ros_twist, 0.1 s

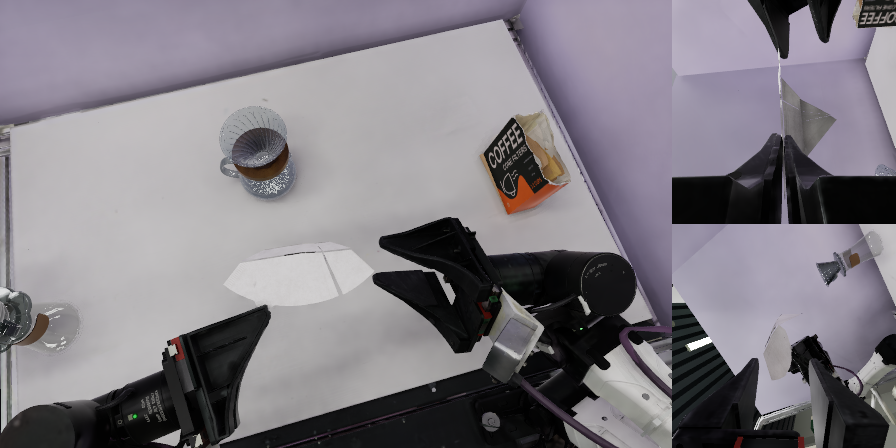R 228 -84 322, 14 98 14, -49 19 -85, 47. L 201 58 342, 13 -99 -1, 8 2 -100, 0. Camera 138 -3 781, 31 -8 -95, -25 -97 0

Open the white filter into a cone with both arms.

right_twist: {linear: {x: -0.032, y: 0.024, z: -0.020}, angular: {x: 0.28, y: 0.70, z: 0.06}}
right_gripper: {position: 0.048}
left_twist: {linear: {x: -0.027, y: 0.017, z: 0.005}, angular: {x: -0.07, y: 0.07, z: -0.34}}
left_gripper: {position: 0.000}
